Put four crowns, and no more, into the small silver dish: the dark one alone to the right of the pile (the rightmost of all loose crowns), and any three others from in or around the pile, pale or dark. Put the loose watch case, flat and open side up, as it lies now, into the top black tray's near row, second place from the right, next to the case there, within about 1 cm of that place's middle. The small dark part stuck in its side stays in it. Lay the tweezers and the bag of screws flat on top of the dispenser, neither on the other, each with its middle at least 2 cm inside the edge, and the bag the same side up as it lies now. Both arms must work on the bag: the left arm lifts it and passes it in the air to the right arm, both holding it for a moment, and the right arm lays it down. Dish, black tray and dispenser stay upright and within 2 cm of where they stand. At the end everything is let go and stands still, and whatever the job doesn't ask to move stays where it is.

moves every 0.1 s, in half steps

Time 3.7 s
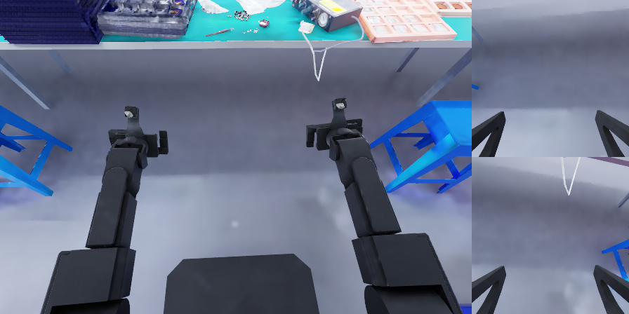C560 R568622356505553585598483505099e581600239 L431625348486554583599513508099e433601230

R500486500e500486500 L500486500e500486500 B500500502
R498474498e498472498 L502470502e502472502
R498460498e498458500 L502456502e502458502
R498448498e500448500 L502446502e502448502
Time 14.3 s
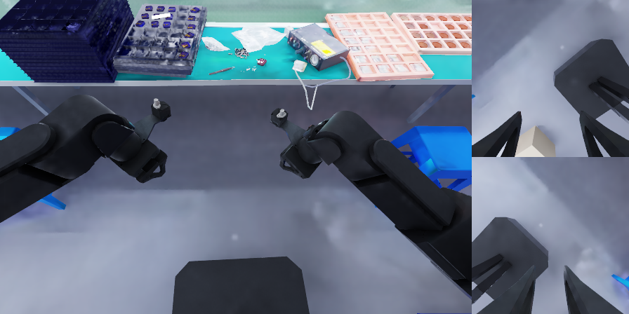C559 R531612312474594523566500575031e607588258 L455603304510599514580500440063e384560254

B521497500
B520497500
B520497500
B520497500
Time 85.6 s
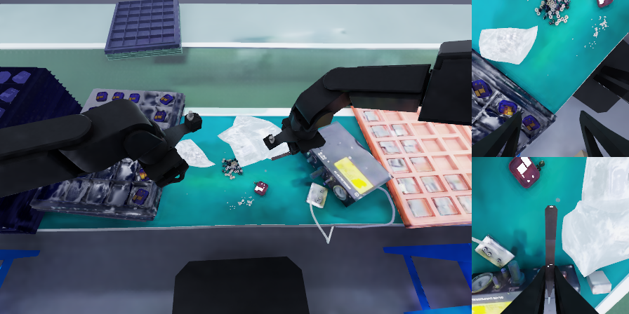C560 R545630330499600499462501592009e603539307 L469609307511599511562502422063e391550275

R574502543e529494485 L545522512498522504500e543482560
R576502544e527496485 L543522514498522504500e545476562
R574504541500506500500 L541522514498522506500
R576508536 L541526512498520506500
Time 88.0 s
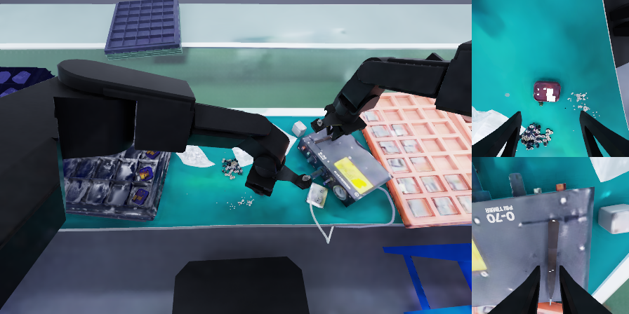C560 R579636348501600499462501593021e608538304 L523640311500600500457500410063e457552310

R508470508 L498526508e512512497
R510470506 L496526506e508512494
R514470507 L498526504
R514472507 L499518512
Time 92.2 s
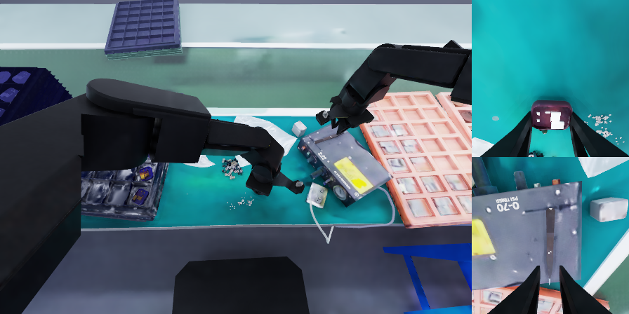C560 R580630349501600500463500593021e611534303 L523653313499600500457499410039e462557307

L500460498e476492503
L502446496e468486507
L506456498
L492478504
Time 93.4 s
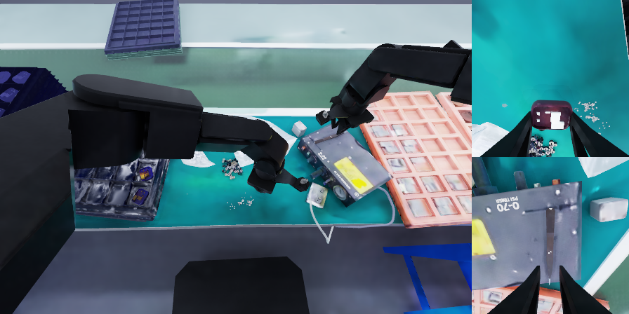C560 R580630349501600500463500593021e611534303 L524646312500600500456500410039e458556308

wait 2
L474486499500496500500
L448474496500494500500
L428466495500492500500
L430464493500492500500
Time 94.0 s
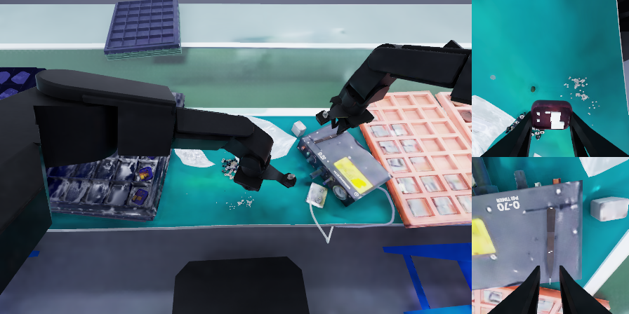C560 R580630349501600500463500593021e611534303 L513641312499600500461499408039e448553308

L439462487500496498500
L466474488
L462476490498496498500
L454472490498494498500e441492483
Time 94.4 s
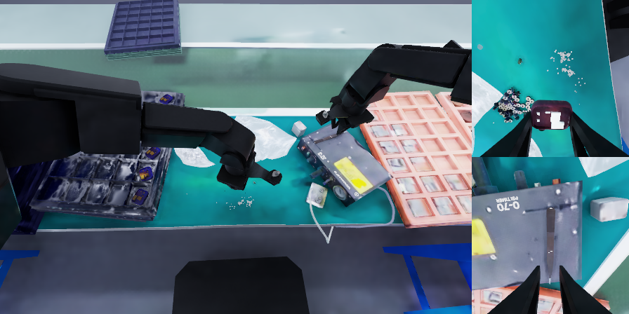C560 R580630349501600500463500593021e611534303 L504636310500600499464499407039e436550307

L436464491500494498500e423486478
L454478496
L458480490500496500500
L457472488500496500500
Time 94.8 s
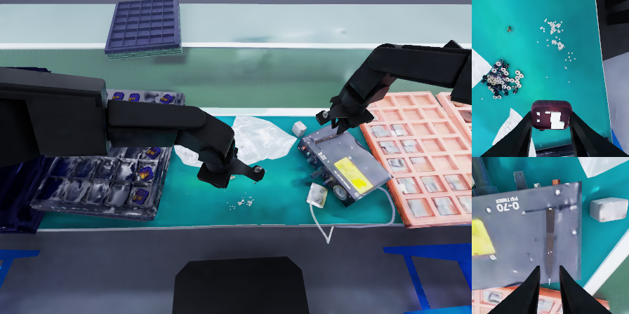C560 R580630349501600500463500593021e611534303 L494631309499600499468499405039e425548303

L438466489500494498500
L450480498500494500500
L454484494500496500500
L452484488500496498500
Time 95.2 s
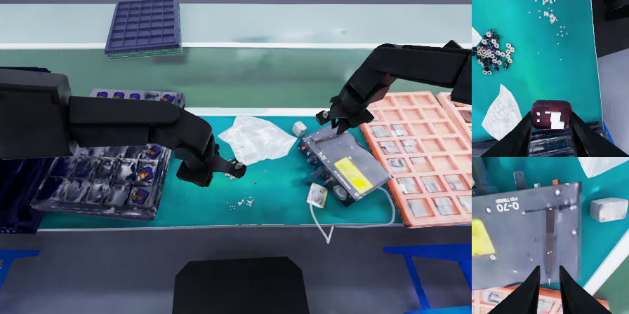C560 R580630349501600500463500593021e611534303 L483627308499600499473499404039e415544299

L433478487500494498500
L446488498500494502500
L454490496502496500500e459496470
L452492492500496498500e456496464
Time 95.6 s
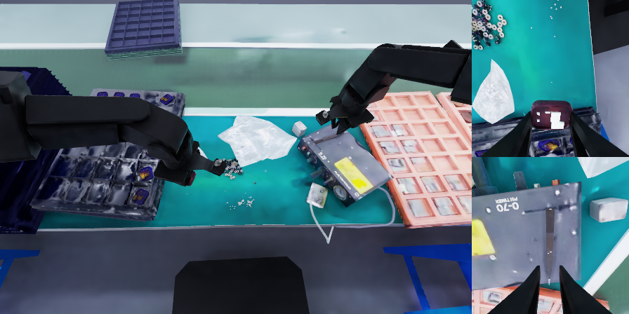C560 R580630349501600500463500593021e611534303 L472623308500600500476500403039e405540293

L428494489500490498500
L445506486498492502500
L455506484498496500500
L451508482498498498500
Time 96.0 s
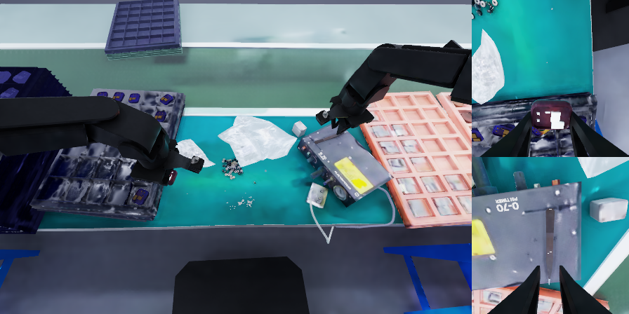C560 R580630349501600500463500593021e611534303 L462623308500600500481500402039e397538287

L427506483498492500500
L443508487498492504500
L452508490498494502500
L448508490498496500500
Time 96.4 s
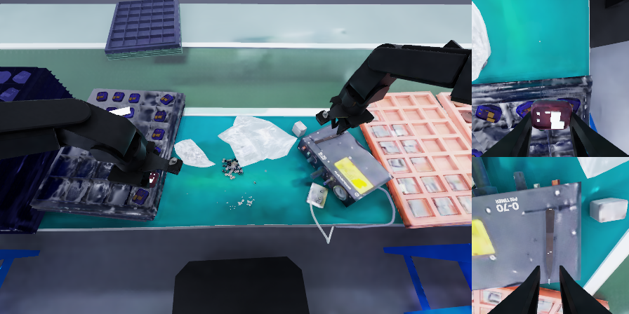C560 R580630349501600500463500593021e611534303 L450623305501600500485500401039e390534279

L422508488498492502500
L438506493500492502500e470496459
L444508500500492502500e478500465
L446512498498492502500
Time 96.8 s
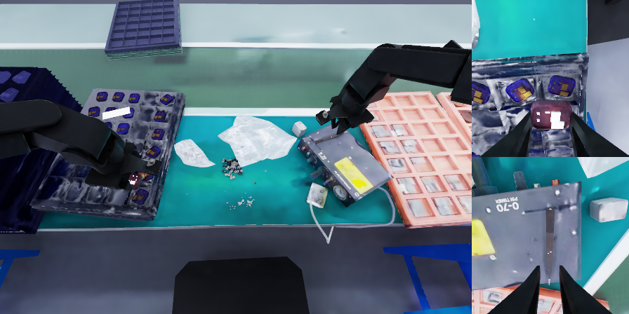C560 R580630349501600500463500593021e611534303 L441622304502600500487501401039e384533272

L436514495498490504500
L438514495500490504500
L454512496498492504500
L466518494498494502500
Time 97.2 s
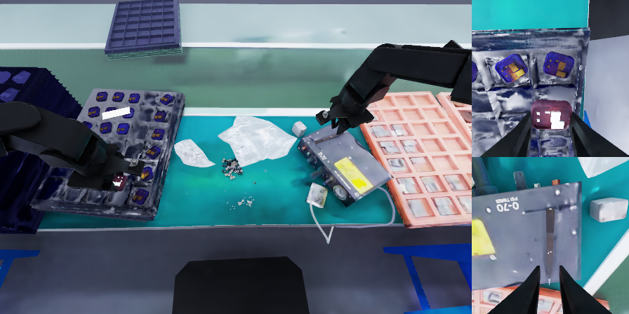C560 R580630349501600500463500593021e611534303 L432622303501600500491501400039e381531267

L472524499498494502500
L472526495498494504500
L474524497498496504500
L476522495
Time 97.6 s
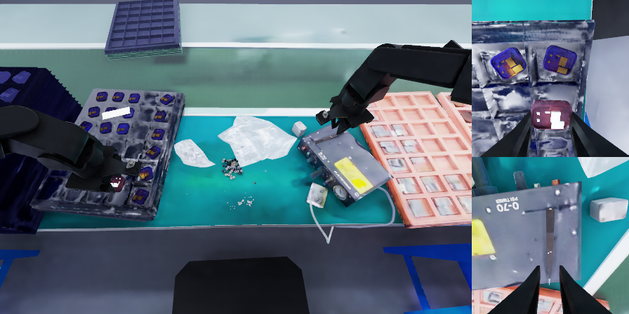C560 R580630349501600500463500593021e611534303 L430624304501600501492501400039e381531266

L474524495498496504500
L474524493496494502500
L478520493496496502500
L480516495498496504500
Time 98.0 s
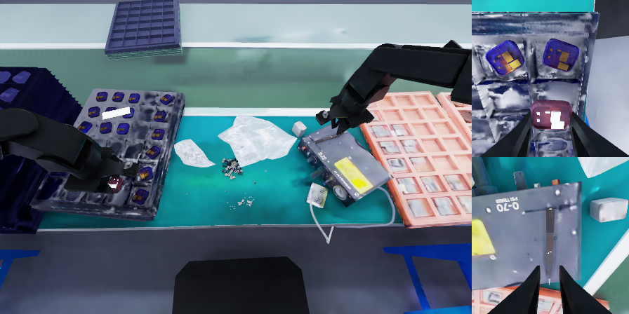C560 R580630349501600500463500593021e611534303 L428626304502600501493501400039e380531266

L484514495
L486512493
L488512493
L488512493
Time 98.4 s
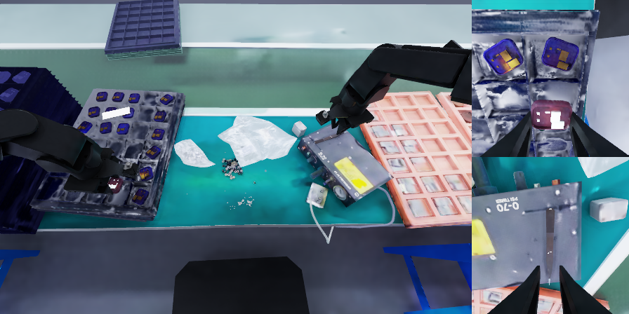C560 R580630349501600500463500593021e611534303 L427627303501600500493500400039e380532266

L490510496
L492506498
L496504498
hold
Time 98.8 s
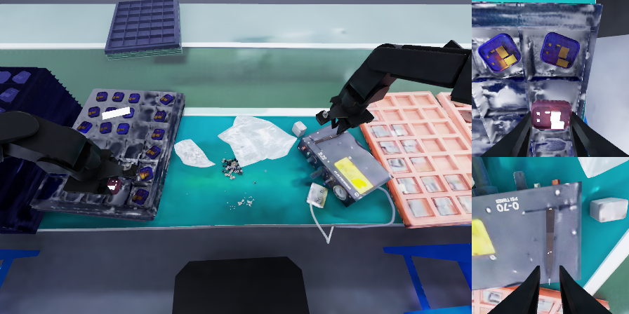C560 R580630349501600500463500593021e611534303 L426628303500600500494500400039e380532265

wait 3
L500514496
L500526492
L503528488
L506524492
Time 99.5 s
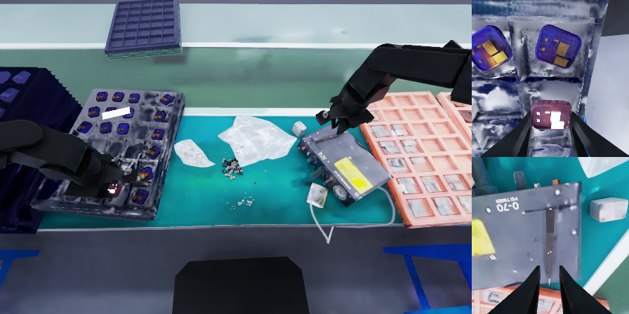C560 R580630349501600500463500593021e611534303 L425631302500600500495500400039e380534265

L506520496
L508520498
L512516499
L516514501
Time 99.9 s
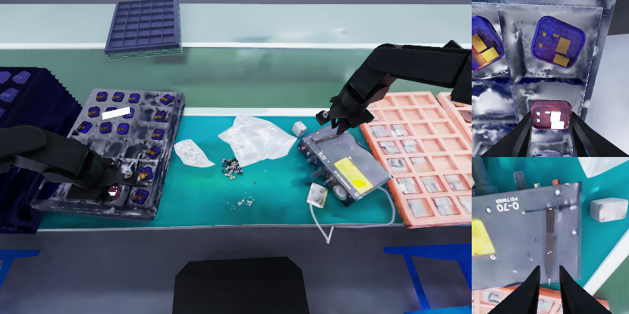C560 R580630349501600500463500593021e611534303 L424634302499600500496500400039e381535265

L514516501
L512514499
L514514499
L514512501
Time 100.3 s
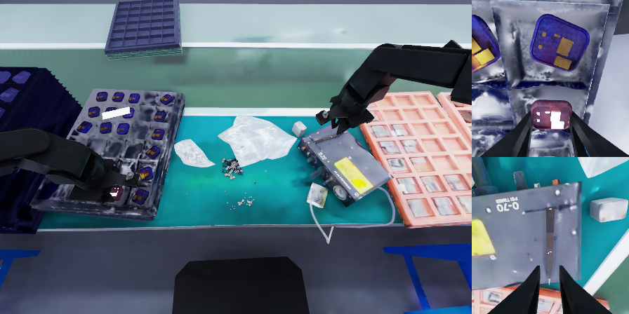C560 R580630349501600500463500593021e611534303 L424636302499600500496500400039e381536266

L514510501
L514506499
L512504499
L512504499
L514502499
L512502501
L512502501
L512502501
L510500500
L510500500
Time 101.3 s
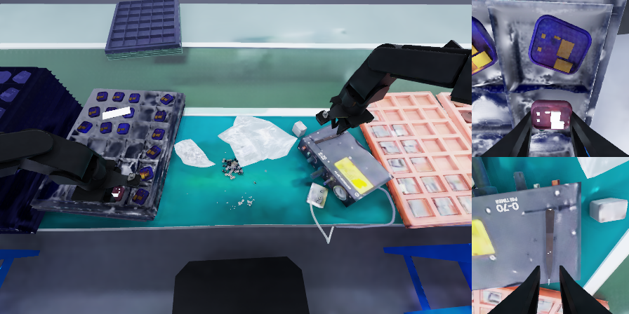C560 R580630349501600500463500593021e611534303 L424637302499600500496500400039e382537266

L510500500498502500514
L510500500498502500511
L508500500500502498507
hold
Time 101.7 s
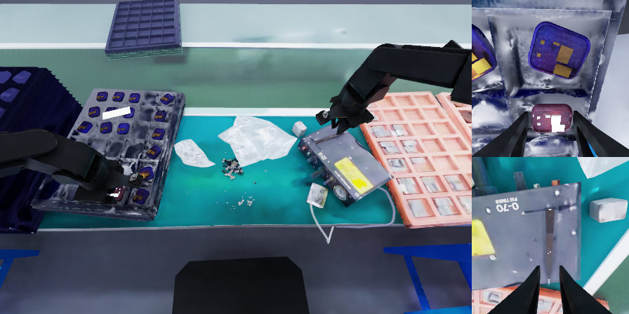C560 R580630349501600500463500593021e611534303 L425637302500600500495500400048e382537267

hold
hold
hold
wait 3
R479500487500502500511 L500492500
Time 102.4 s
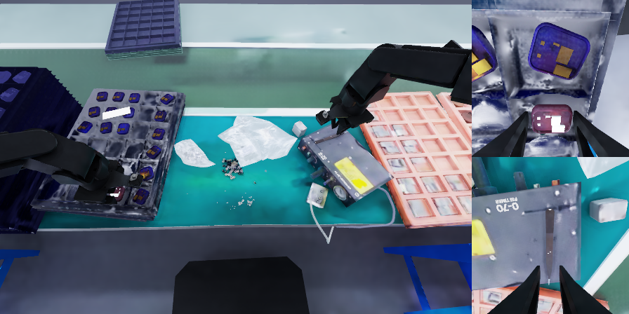C560 R580629349501600501464500593023e611534303 L425637302500600500495500400048e382537267

R457500476500504500511 L500486500
R432504463498502504507 L500482500
R428512453 L502482498
R432514455498500502500 L506480502
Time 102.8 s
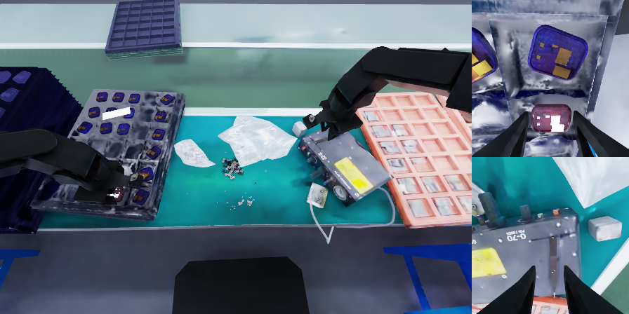C560 R571629344502600501469500595031e611536303 L426637301500600499494499400049e382537267

R424512456 L504476504
R416512454498498504500 L500472504
R416512454496498504500 L498470504
R420516454498498504500 L496468506
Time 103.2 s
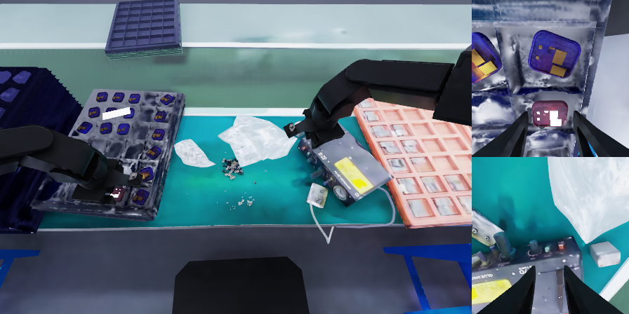C560 R558631338502600501471499596031e609540303 L426634301500600498494498400049e382535267

R422518454498500502500e478542501 L498466506
R422520450496500502500e476544501 L500464508
R416524452496500506500 L498466506
R420522454 L498468508
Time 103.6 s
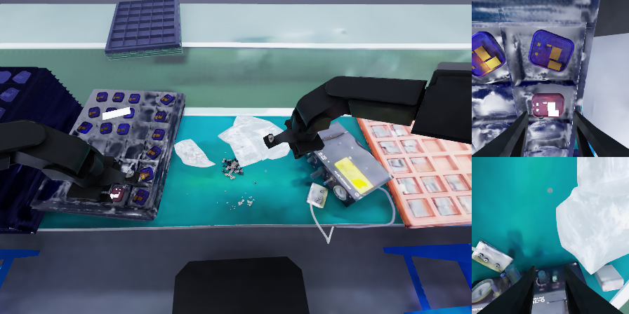C560 R546634331502600501474500597032e604547304 L426631300500600498494498400049e381534266

R426524457498500504500 L498468508
R426528453 L500474510
R424530452498500502500 L500480508
R426530455498500502500 L500484508
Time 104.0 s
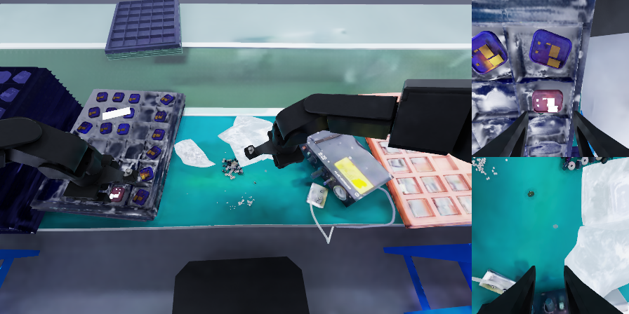C560 R536638326502600502477499597032e599553305 L426629300500600498494498400049e380533265

R430530453496500504500 L500484508
R442526457 L500484508
R450524464496500502500 L500484508
R455520470 L500486508
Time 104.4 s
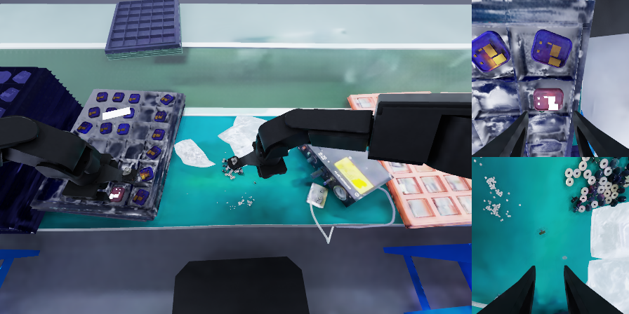C560 R524643320501600501478499598032e592559305 L426628301500600499494499400049e380532265

R465516474e478530493 L500492506
R481520481e486526491 L500496502
R487522487
R488520491
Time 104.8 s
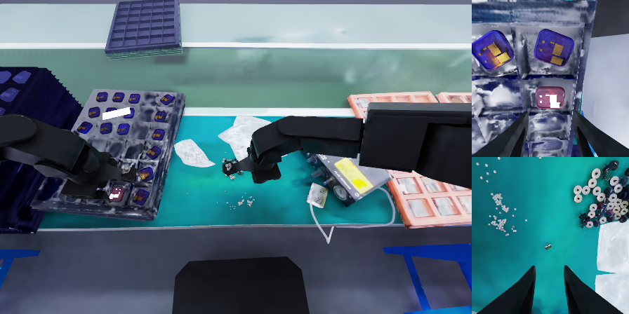C560 R522646318501600500478500598032e590563304 L426628301500600499494499400049e380532265

R486520491500502500500
R487522487
R489522485
R490520490
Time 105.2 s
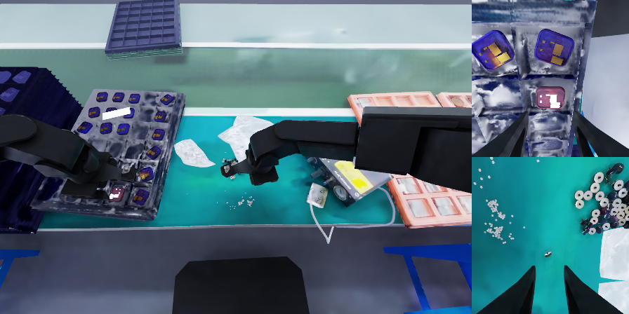C560 R521648317501600501479499598032e588564303 L426628301500600499494499400049e380532265

R490514492
R492510490
R492508490
R494508490
R494508490
R495508488
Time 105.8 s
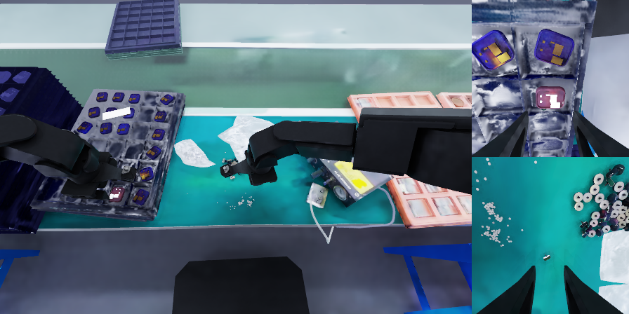C560 R520649317501600501479499598032e588565303 L426628301500600499494499400049e380532265

R494506490
R496502494
hold
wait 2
R498506500
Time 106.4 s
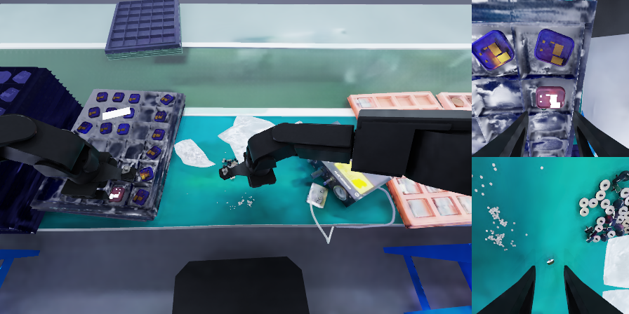C560 R520650316501600500479500598032e587566303 L426628301500600499494499400049e380532265

R496510500
R494510498
R496512498
R500512500
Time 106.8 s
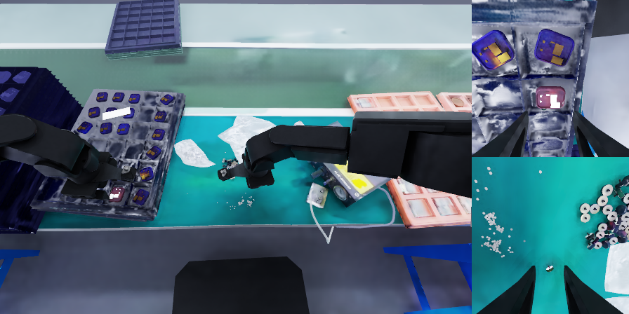C560 R519652316501600501479500598032e586566303 L426627301500600499494499400049e380532265

R502510500
R502508500
R500504500
hold
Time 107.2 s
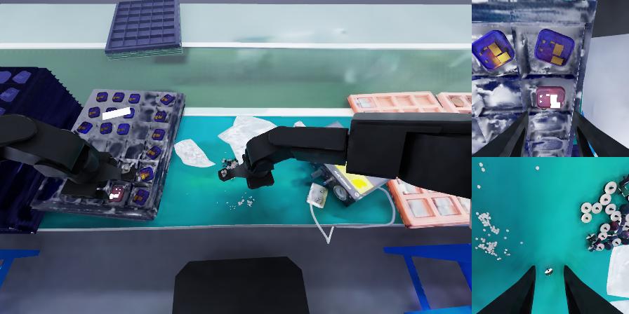C560 R519653317501600501479500598032e585567303 L426627301500600499494499400049e380532265

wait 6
R500502498498500500495
R500502498498500500495
R500502500500500500495
R500502500500500500495
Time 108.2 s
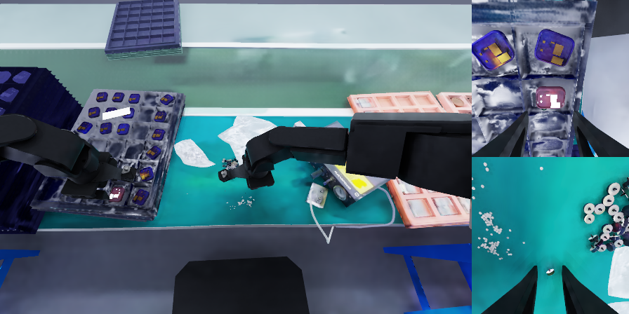C560 R519653316501600500478500598026e585567303 L426627301500600499494499400049e380532265

R500502500500502500495
R502502502500502500495
R502502500500502500495
R502502502500502500495
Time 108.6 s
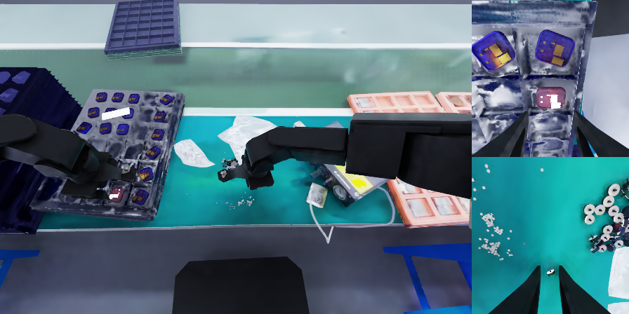C560 R519653316501600500478500598020e585567303 L426627301500600499494499400049e380532265

R502502502500502500495
R504502502500502500495
R504502502500502498495
R504502504500502498495
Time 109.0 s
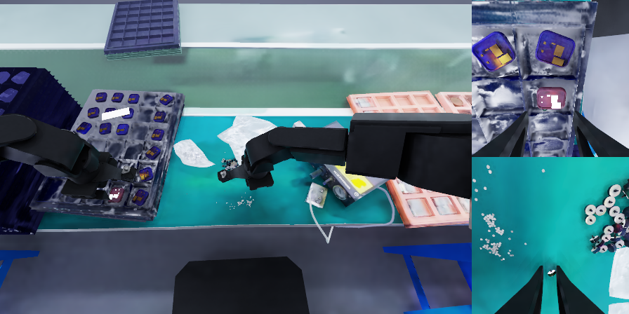C560 R518653316500600500478500598014e585567303 L426627301500600499494499400049e380532265

R504502504500502500495
R504502504500502500495
R506502504500502498495
R506502504500502498495
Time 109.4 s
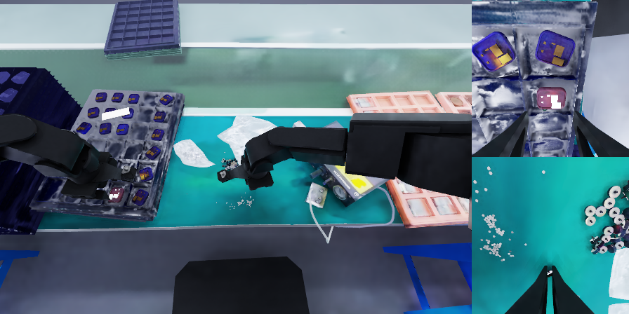C560 R518653316500600500478500598005e585567303 L426627301500600499494499400049e380532265

R506500504500502500495
R506500502
R506500504
R506492504500502498508
R506484504
R502468502
